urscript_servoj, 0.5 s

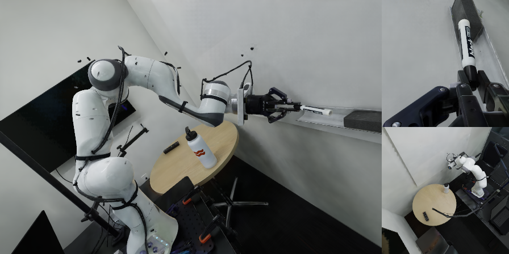R joints 45 36 -43 -119 -84 134 32, 650 -132 285, 44 -85 -28, -46 5 -89, 17. Camera 246 -612 647, 13 92 -36, 78 -32 -53
servoj([0.7867, 0.6237, -0.7435, -2.0754, -1.4641, 2.3327, 0.5624])
rq_move(205)

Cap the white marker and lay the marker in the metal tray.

servoj([0.7868, 0.6396, -0.7499, -2.0697, -1.4778, 2.3496, 0.5602])
rq_move(255)
